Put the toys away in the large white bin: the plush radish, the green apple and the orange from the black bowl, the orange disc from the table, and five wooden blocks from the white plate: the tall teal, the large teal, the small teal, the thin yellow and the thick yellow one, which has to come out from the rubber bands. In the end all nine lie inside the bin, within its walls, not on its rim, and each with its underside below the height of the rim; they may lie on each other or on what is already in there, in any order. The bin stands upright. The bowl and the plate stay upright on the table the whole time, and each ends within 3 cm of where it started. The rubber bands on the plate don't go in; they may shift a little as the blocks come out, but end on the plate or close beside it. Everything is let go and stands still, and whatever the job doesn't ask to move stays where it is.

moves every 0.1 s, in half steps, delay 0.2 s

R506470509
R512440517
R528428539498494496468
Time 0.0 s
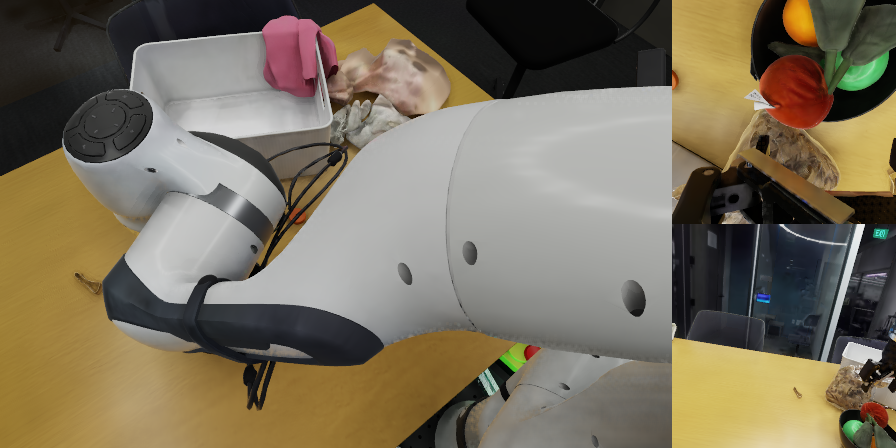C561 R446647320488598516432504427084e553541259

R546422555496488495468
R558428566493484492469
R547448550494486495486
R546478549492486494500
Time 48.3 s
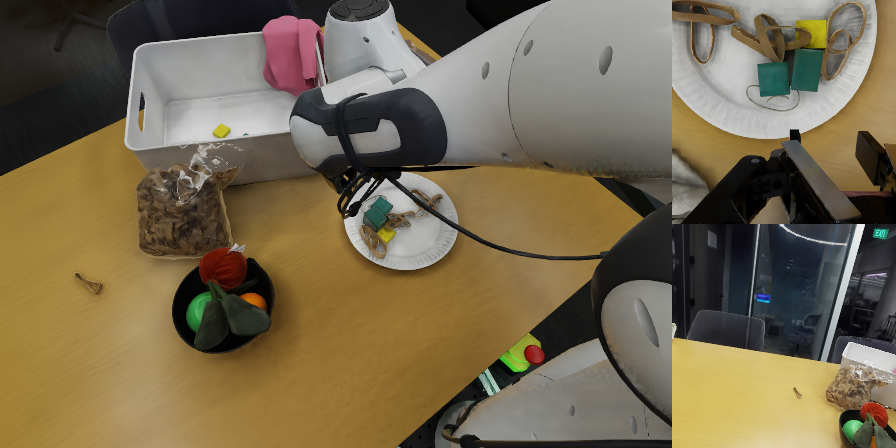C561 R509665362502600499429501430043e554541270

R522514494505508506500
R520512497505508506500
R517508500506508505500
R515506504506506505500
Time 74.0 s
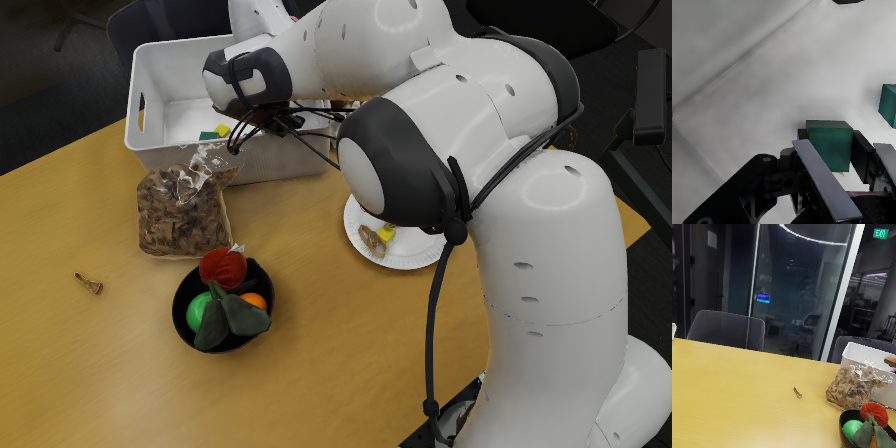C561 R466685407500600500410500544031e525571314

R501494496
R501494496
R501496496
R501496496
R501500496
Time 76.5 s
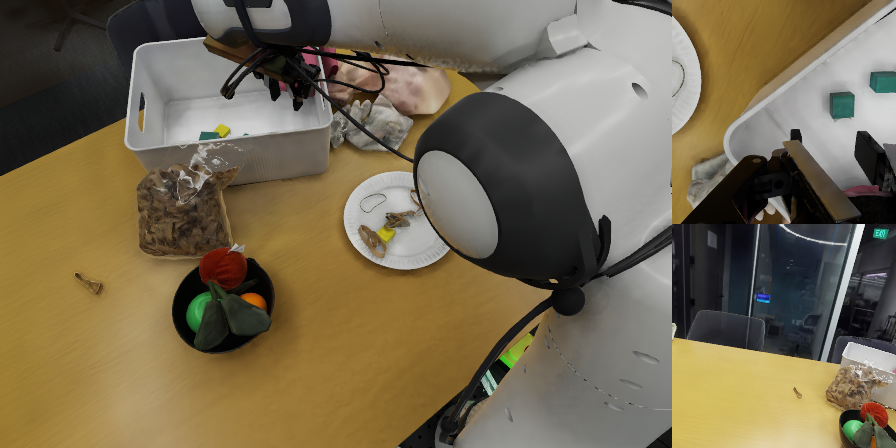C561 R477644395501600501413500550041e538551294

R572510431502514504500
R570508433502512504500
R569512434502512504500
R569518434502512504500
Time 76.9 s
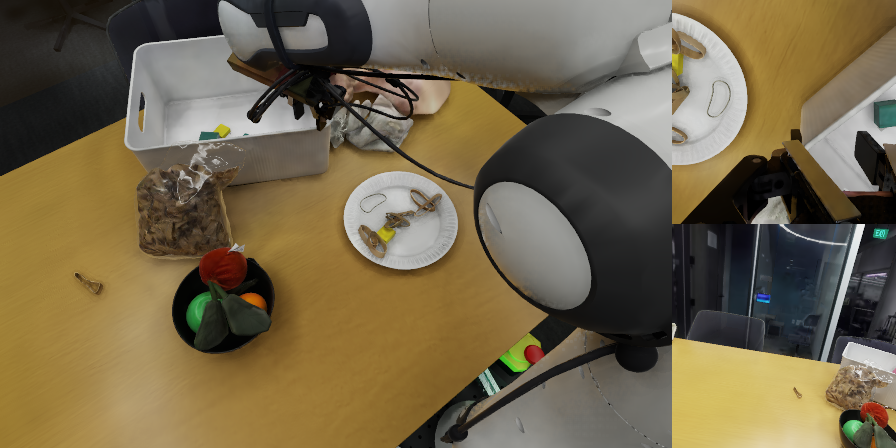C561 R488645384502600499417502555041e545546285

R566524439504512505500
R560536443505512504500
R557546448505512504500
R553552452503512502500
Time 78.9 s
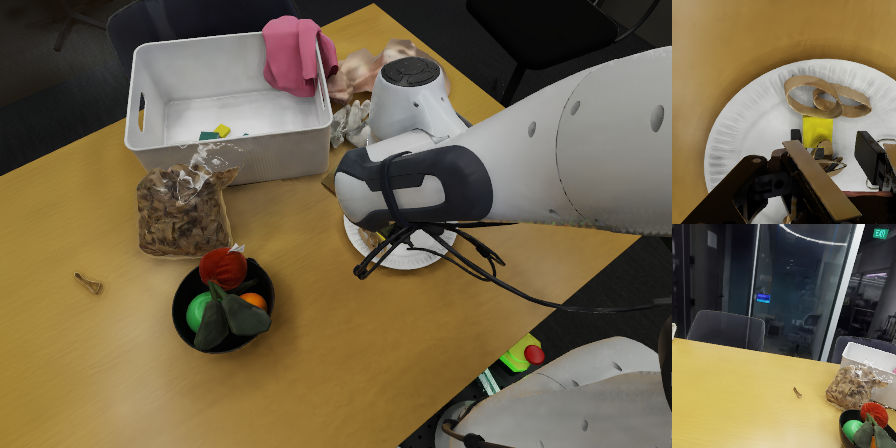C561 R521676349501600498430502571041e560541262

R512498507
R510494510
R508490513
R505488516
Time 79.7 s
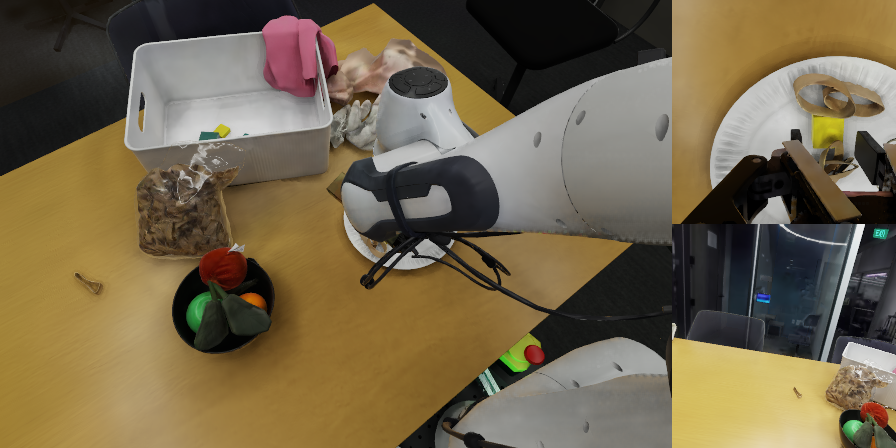C561 R523677348501600500430501572041e560541261

hold
hold
hold
hold
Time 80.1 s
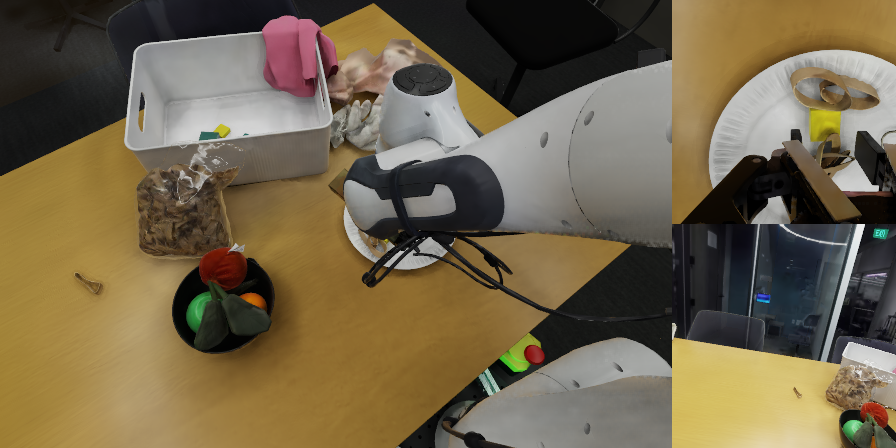C561 R523676349500600501431500572041e560541261

R498532503
R495560506497496500500
R494564505
R495572504496496499500
R495570504
R495554504
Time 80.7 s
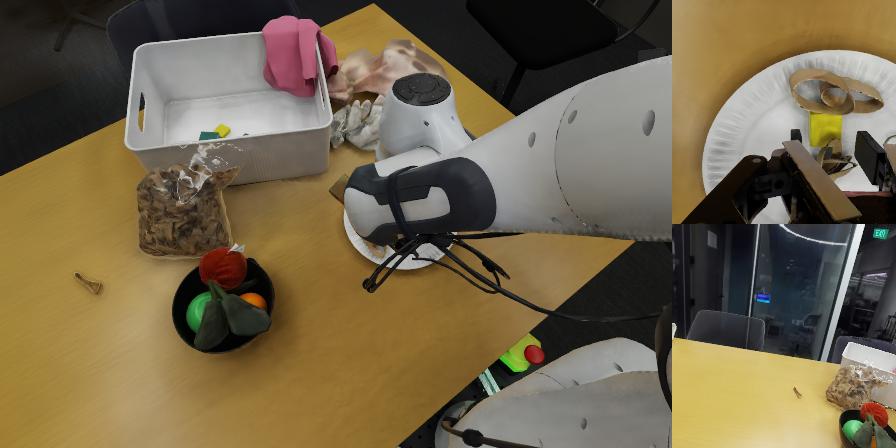C561 R523680349500600502430499572041e559541263

R496538502
R494524501
R493514502
R495510504
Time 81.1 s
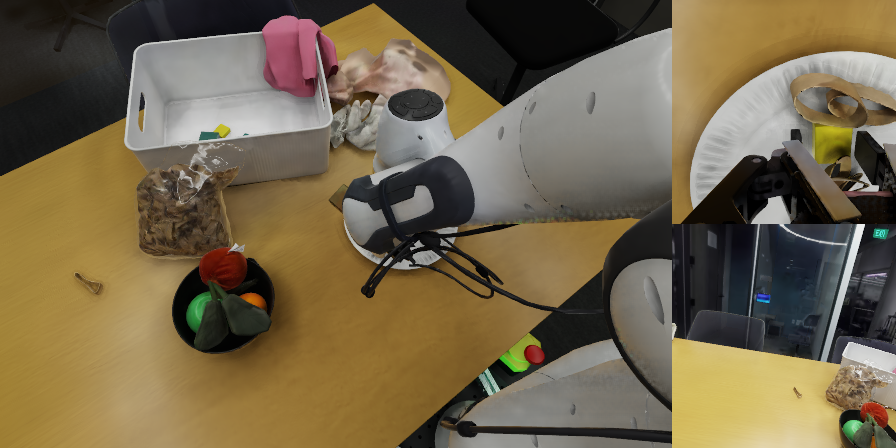C561 R523687350501600501430500572041e556541270

R495510504
R493508502499498502460
R493508502499500502460
R493504502499500502461
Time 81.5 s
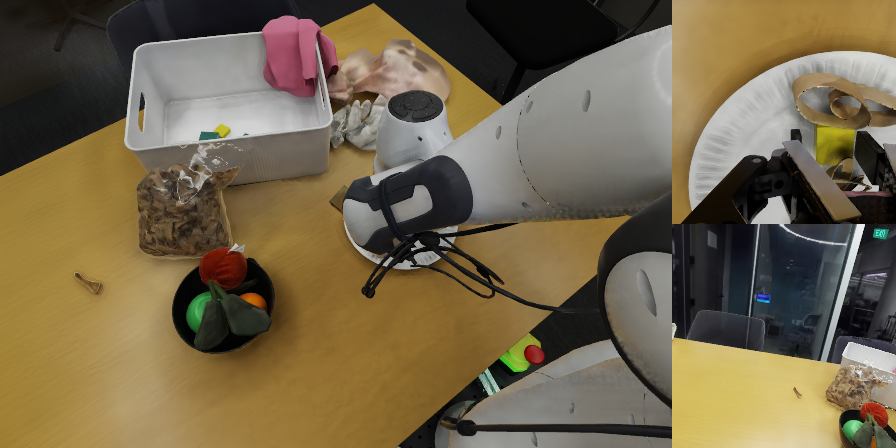C561 R523687350501600501429500571041e556541270

R494502501499500502474
R496502499497500500474
R498502499498500499474
hold
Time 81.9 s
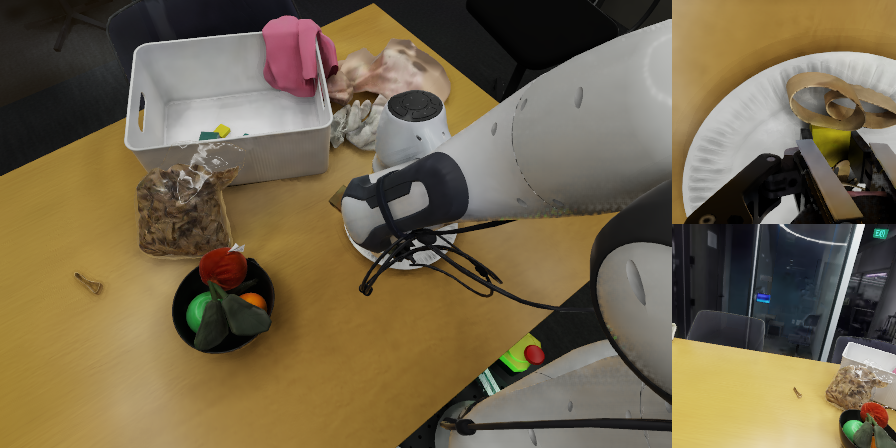C561 R523688350500600501429499571026e555542272

R500502497
R501502496
R501502496
R501488496
R501472496
R501458496
R501444498
R494432488
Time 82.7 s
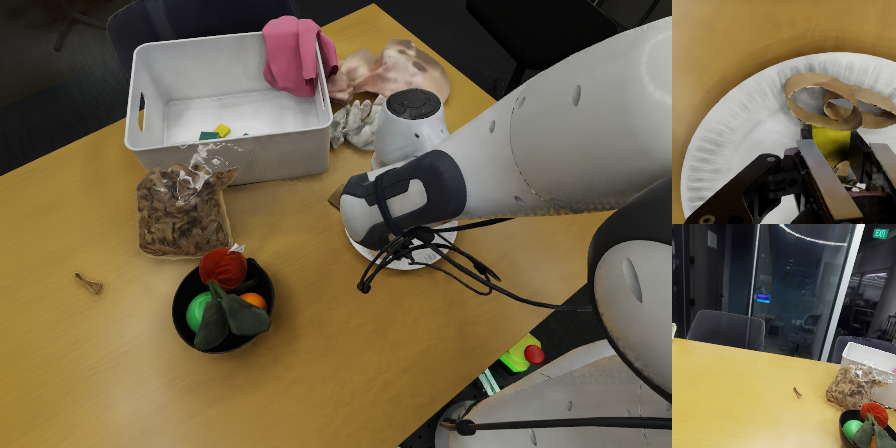C561 R522687350500600500429500570026e555542272

R488422479
R481418466
R474418458
R482434464504504501490
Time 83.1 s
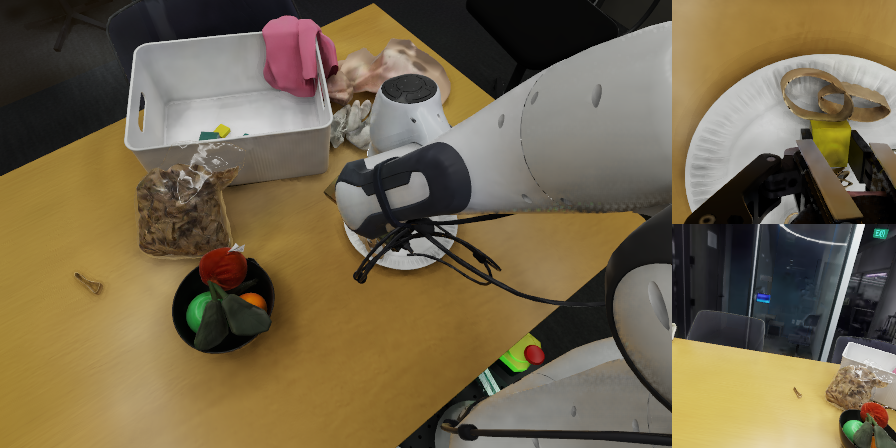C561 R521682350501600498428502569026e557541268

R492452471504506501490
R504470478504506501490
R509482482504508501490
R510486483503508500490
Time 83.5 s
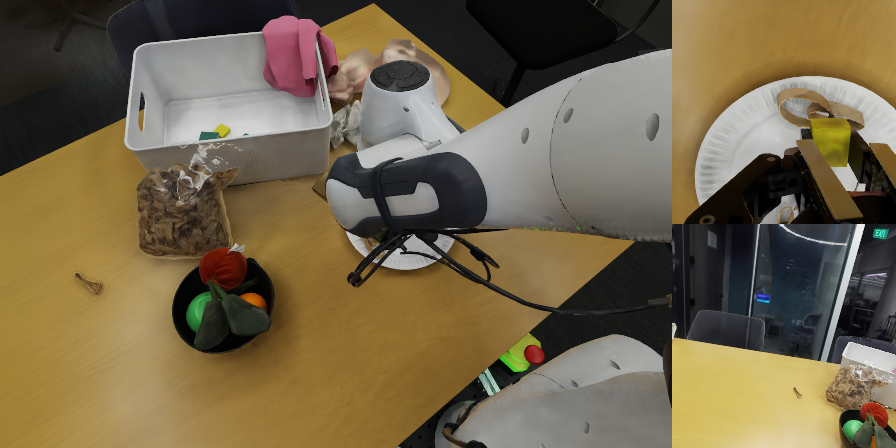C561 R517675348500600499427501568026e560541262

R510484483503508500490
R508482486504506501490
R507482490
R506484495
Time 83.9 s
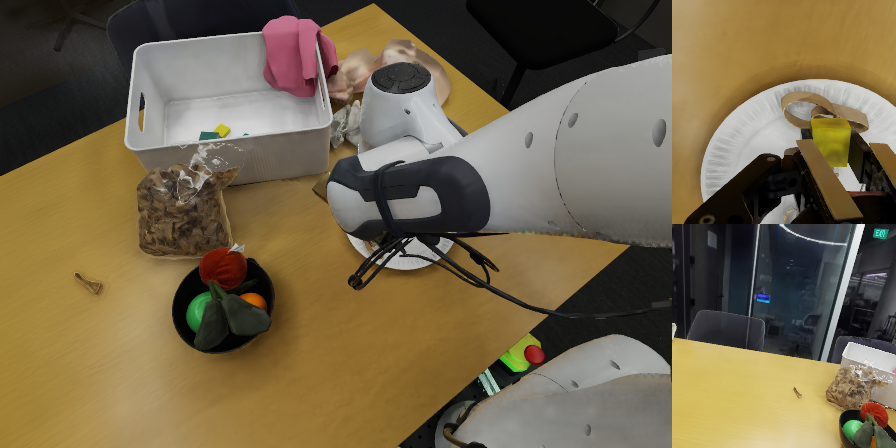C561 R517675346500600498429501570026e560541260

R506490499
R503496502
R502502504
R499506504
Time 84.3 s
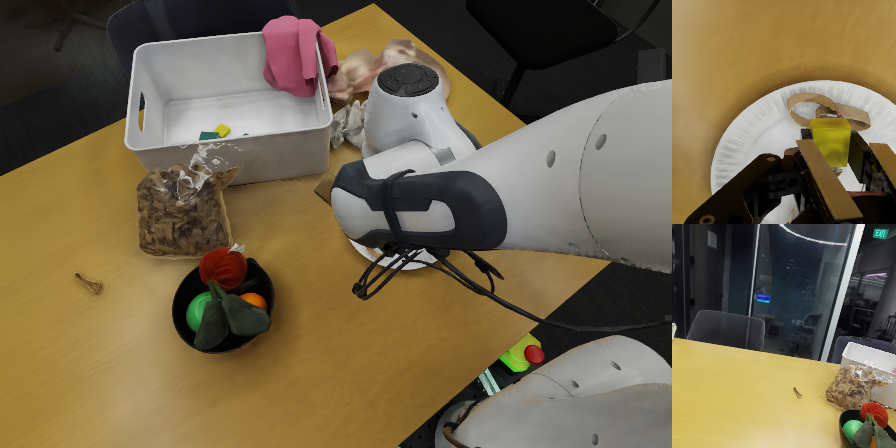C561 R518673345499600501430499571026e562541256

R499506504
R499506504
R499506504
R499506504
R499506504
R499506504
R498504506
R497502508
R497498508
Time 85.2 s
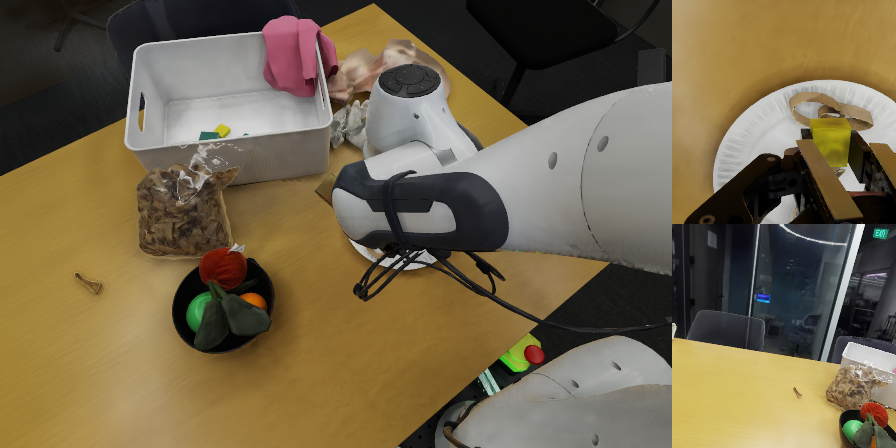C561 R518673344500600500430500571026e562541256

R497498508
R498498506
hold
hold
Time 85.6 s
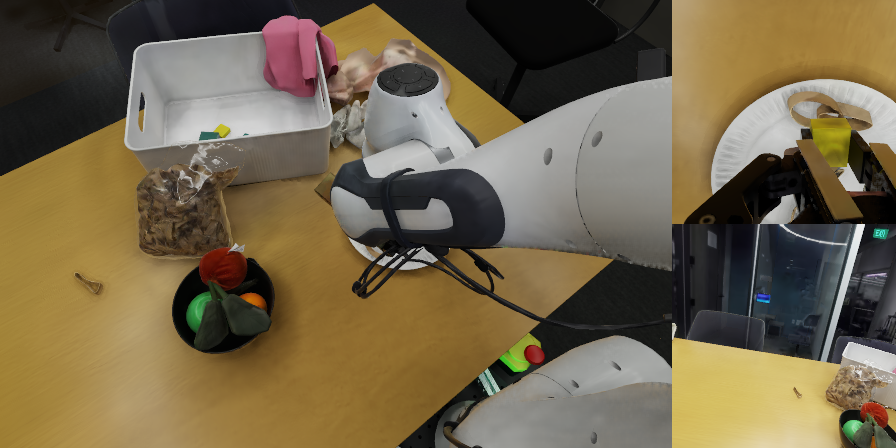C561 R518673345500600500430500571026e562541257

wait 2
R494470508
R486440515
R469420532500488500490
R454412545500478500490
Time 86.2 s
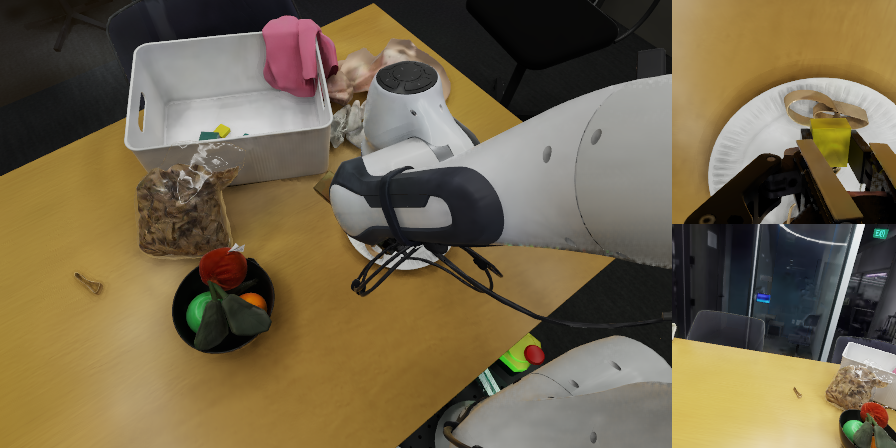C561 R517672346500600500430499571026e562541257

R445418554502470501490
R441432556502466501490
R440448557500464500490
R452468544496470499490
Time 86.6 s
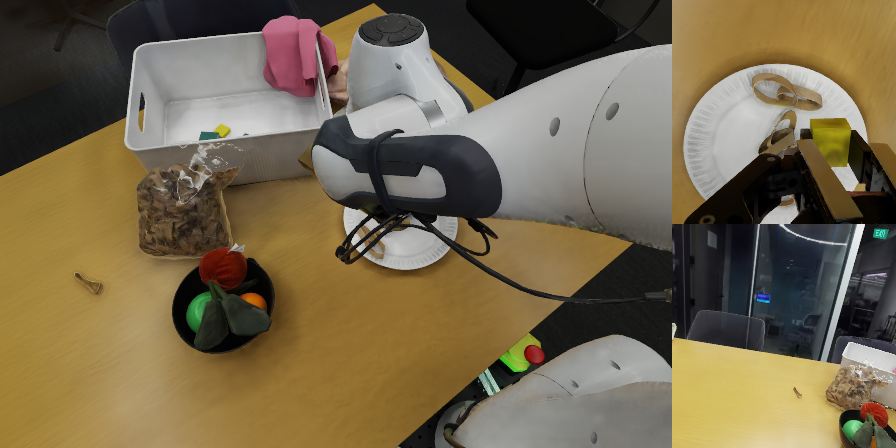C561 R511660354499600503423497564026e561541257

R452472547496470499490
R449470552496470499490
R442462557498468499490
R451466546497474500490
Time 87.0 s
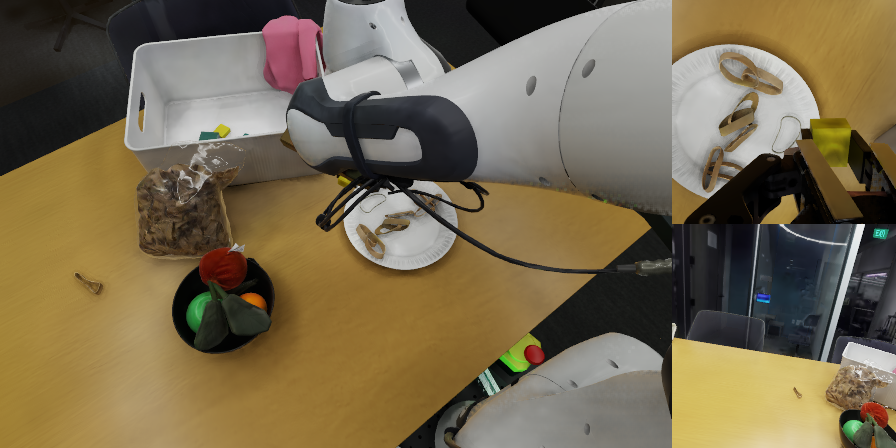C561 R503654362498600504414496551026e558541263

R450464547497472500490
R448462549497470500490
R442456557498466499490
R451464546497472500490
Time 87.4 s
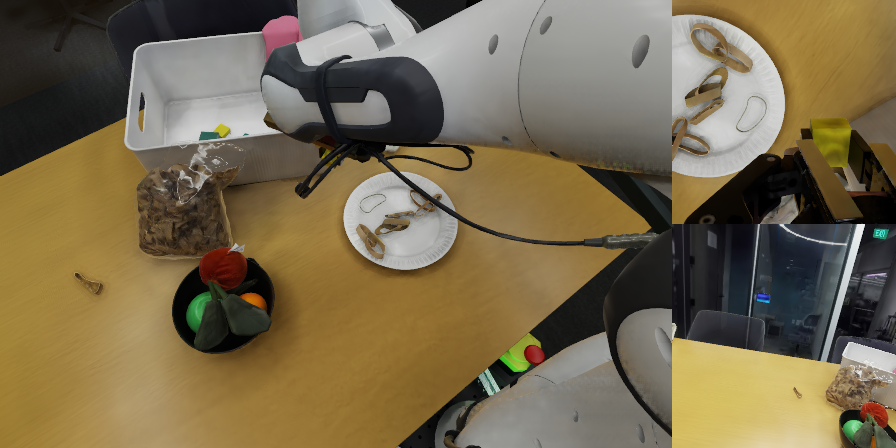C561 R496649370498600505408496539026e554541269

R446472549497470500490
R442480554498468499490
R436482559498464499490
R430488567498464499490
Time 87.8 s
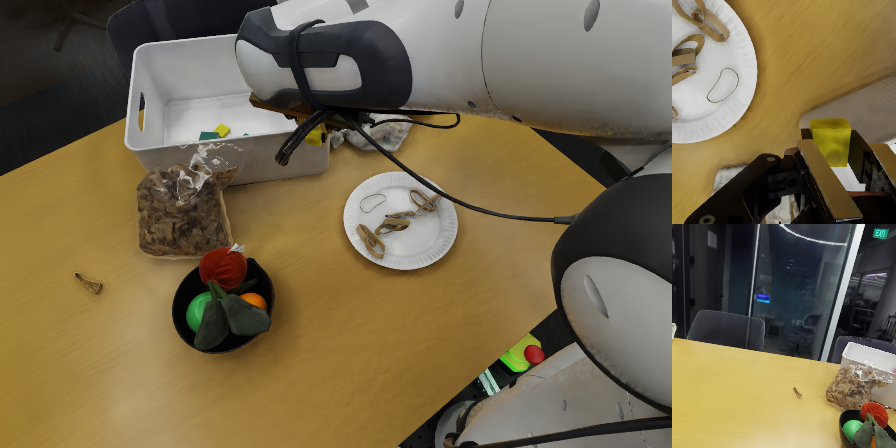C561 R488644378497600506403496525026e550543276

R427492570498462499490
R429496572498462499490
R430508570500462500490
R431520568500464500490
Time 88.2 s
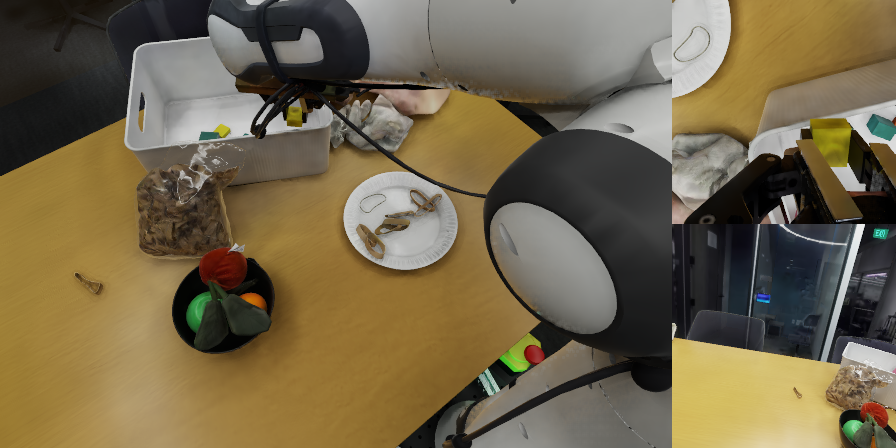C561 R479643387497600507400496507026e544546285

R435526564500466500490
R438540559500468500490
R442550557500470500490
R446556555500472500490
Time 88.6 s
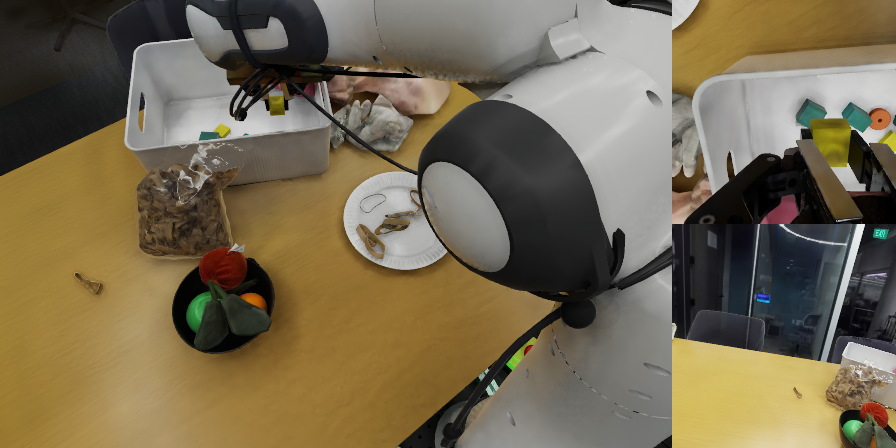C561 R470647397496600508401497490026e537552295

R445560556502472501490
R446560559504472501490
R447558558504472501490
R448558559504472501490
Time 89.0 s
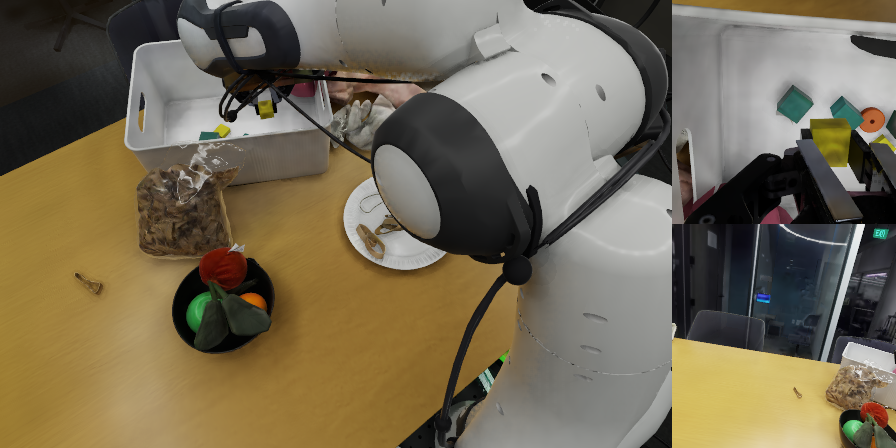C561 R463657404495600507403497476026e531559303

R447558560504472501490
R449556562506472499490
R455558556504478501490
R462556547504484501490
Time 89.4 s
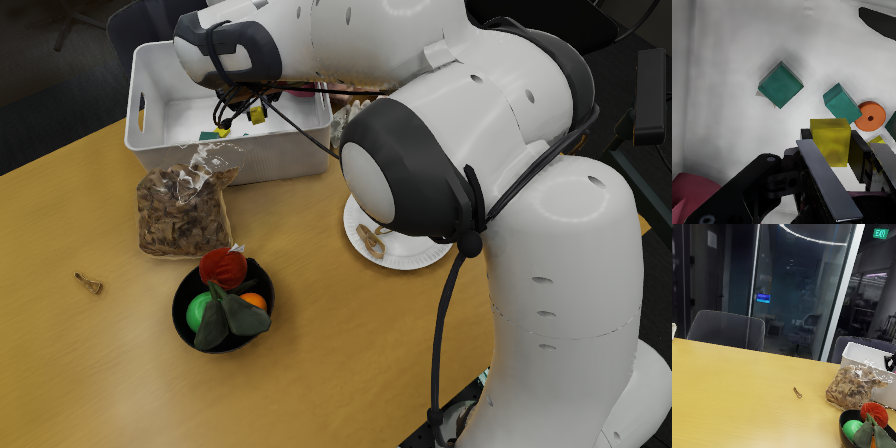C561 R456668410495600507407498464026e525568311

R471550538504488501490
R476538532504492501490
R480526527503492502490
R483516522503494502490
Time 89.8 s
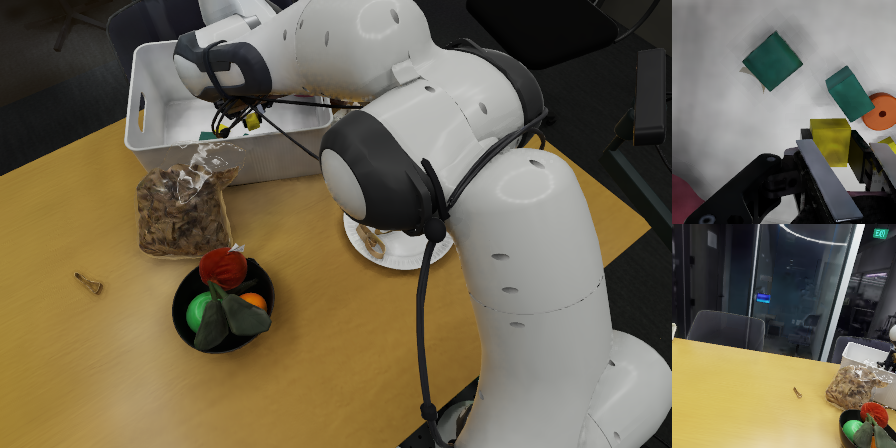C561 R451679415495600508409498458026e521577317

R486506519503494502490
R489504514502494501490
R492502511
R493504510
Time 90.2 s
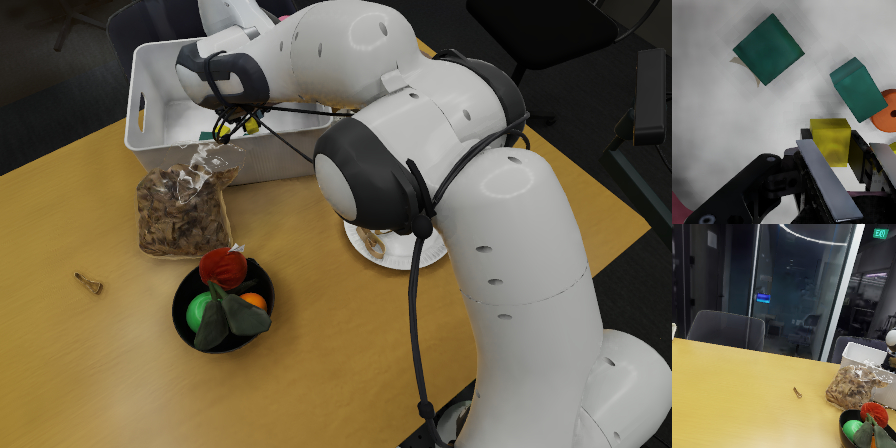C561 R450684418494600508410498456026e520582319

R494506508
R494508508
R494502508
R493496510
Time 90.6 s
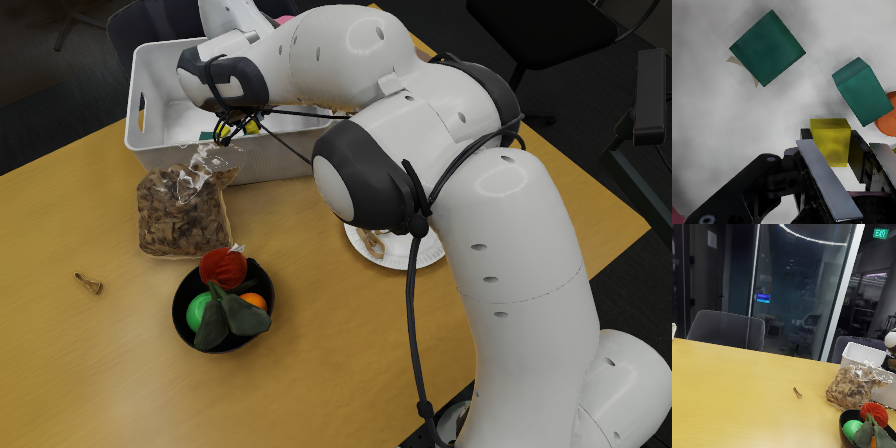C561 R449686418494600508410498456026e519583320

R493492510
R494490508
R494490508
R496490509
R497490508
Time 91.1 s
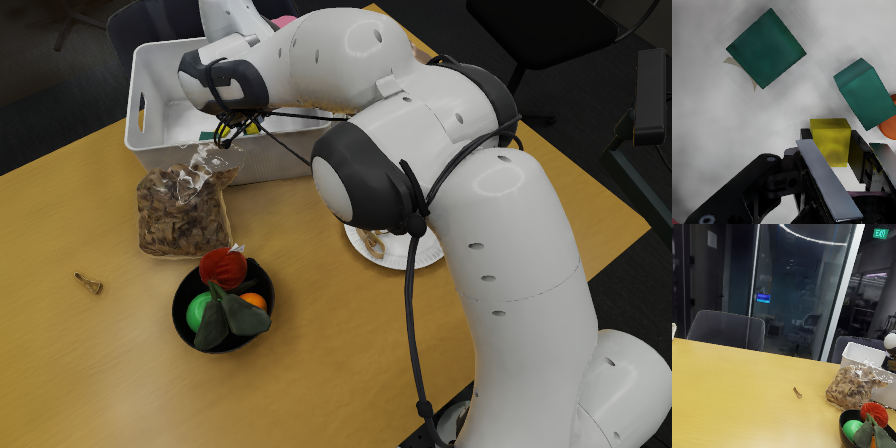C561 R449687418494600508410498456026e519584320

R498494506
hold
hold
hold
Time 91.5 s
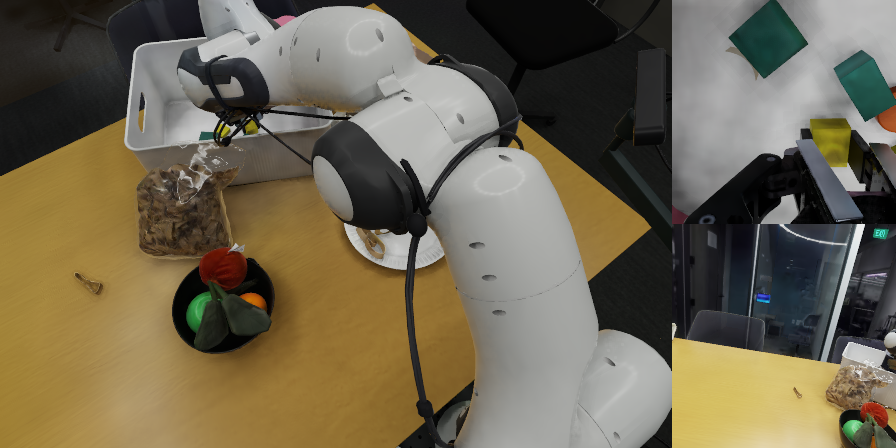C561 R449686419494599509411498454026e519584321

R500500497500500500516
R498500499500500500516
R501470496500500500516
R503442492500500500508
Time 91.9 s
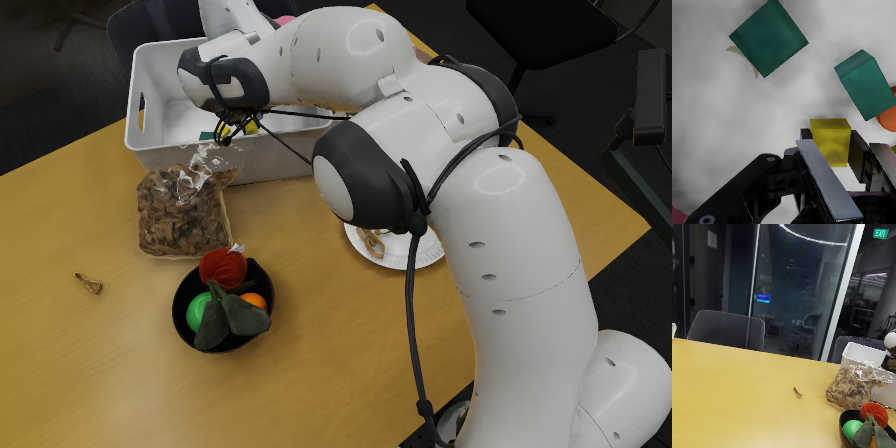C561 R449686419494599508411498454030e519584321

R504408468500508500500
R510380440497514498500
R514366408494526498540
R518366383492536497540
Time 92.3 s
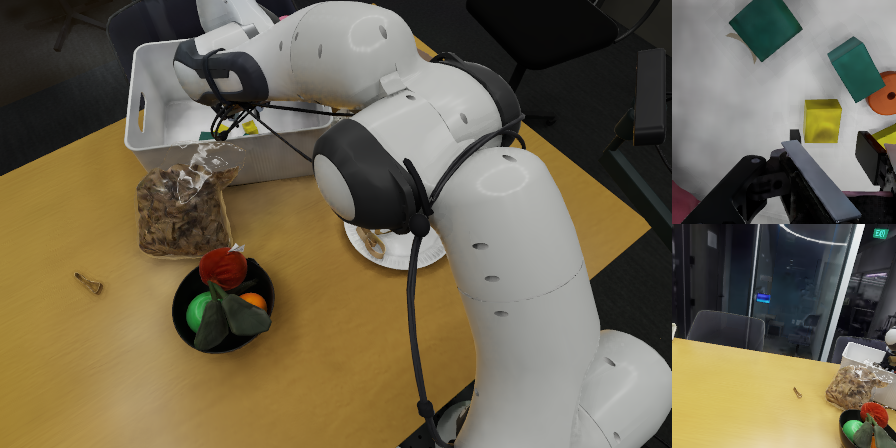C561 R447680420492599510411498454042e520582319

R521406396492530497540
R526414389492534497527
R530416390491538498514
R530408383490544497500
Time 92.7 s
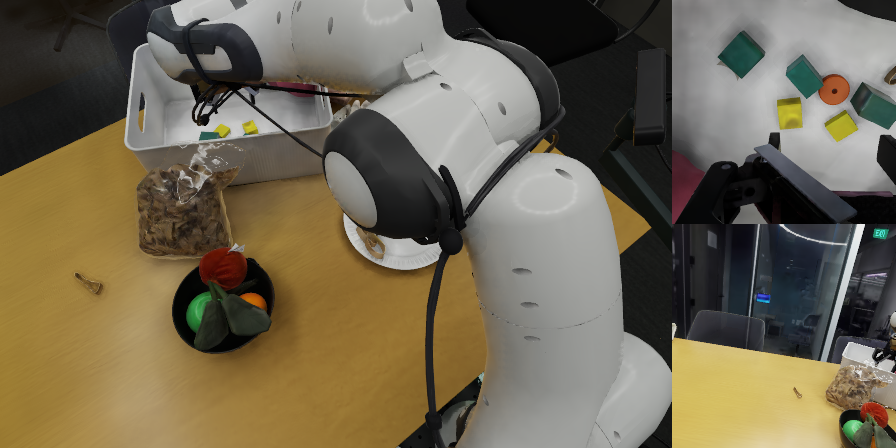C561 R445662410493599510406497465076e522570311

R531394376490546497500
R530400370491548498500
R530412370491548498500
R533444370490550500500
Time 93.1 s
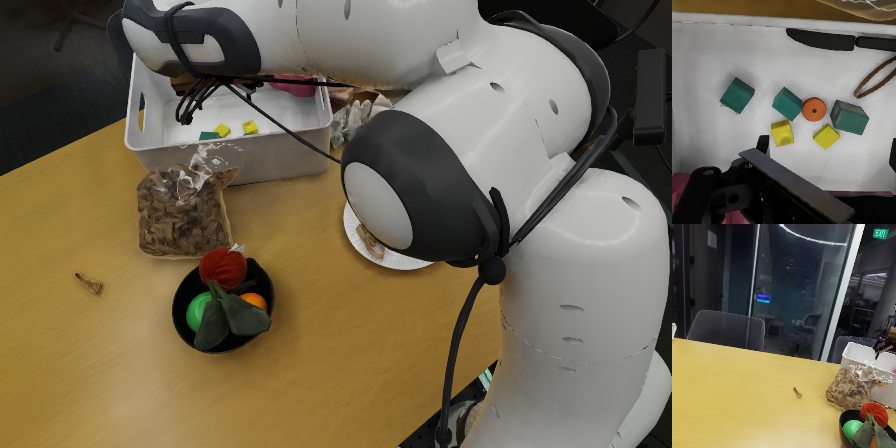C561 R445649398494599508402496482084e526561302

R533472372490550500500
R534496375490550500500
R532508377490550500500
R530510377492550501500
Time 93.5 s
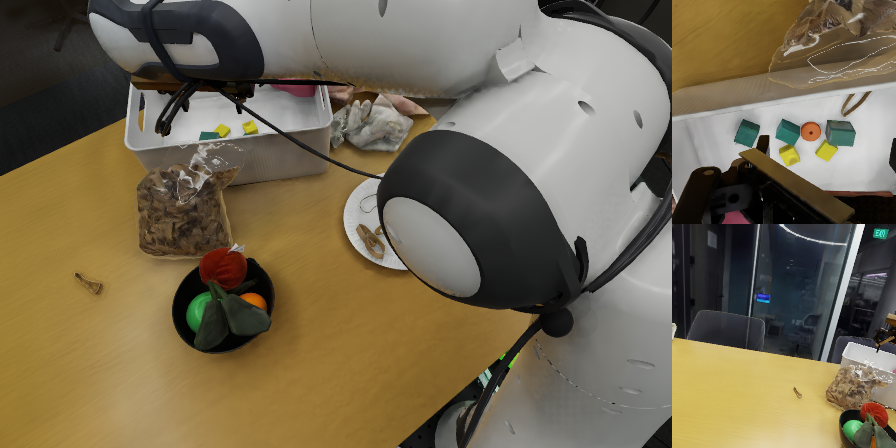C561 R446639382496600507400496503084e531553292

R528508379493548502500
R526506379493548502500
R527506378495548504500
R524506378495550504500
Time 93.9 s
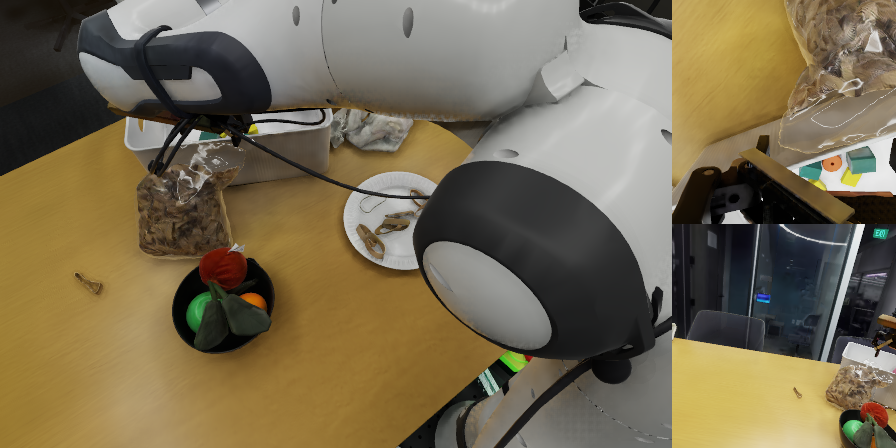C561 R447640368499600505403497524084e534548285

R524508378495550504500
R526510379495550504500
R526512379495550504500
R527514380493550502500
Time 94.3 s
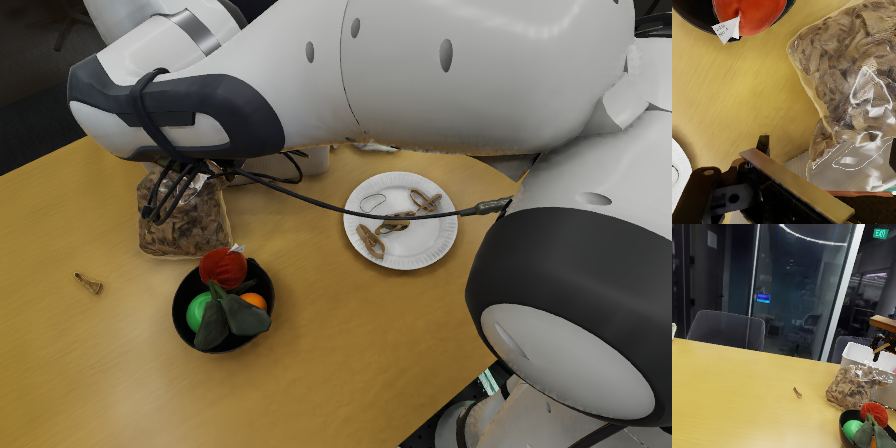C561 R447641353500600504410498544084e539545278

R527514380493548502500
R525522386493546502500
R524528395495544504500
R524526415495536504500
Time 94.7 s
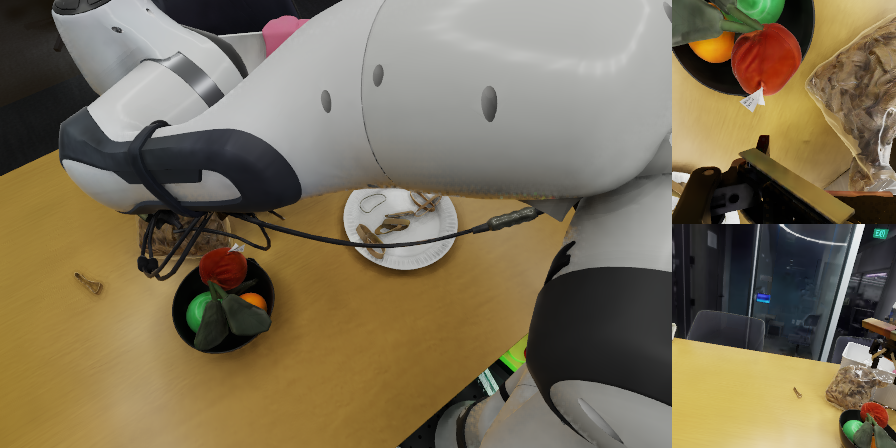C561 R447643339502600503421499561084e542543273

R524532435495528504500
R524534451494520505500
R523534460495516506500
R522532464496514505500
